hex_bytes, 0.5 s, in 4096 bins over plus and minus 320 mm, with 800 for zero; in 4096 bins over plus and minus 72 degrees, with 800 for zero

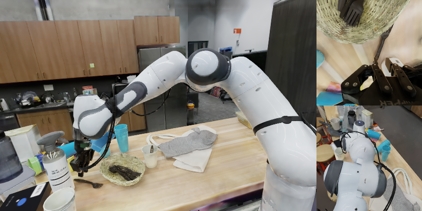R -363 413 504, -22 97 -8, -10 -11 -99, 29. Camera 470, -2 27 96, 100 8 0

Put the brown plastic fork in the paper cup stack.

8548358389637F8967AE3
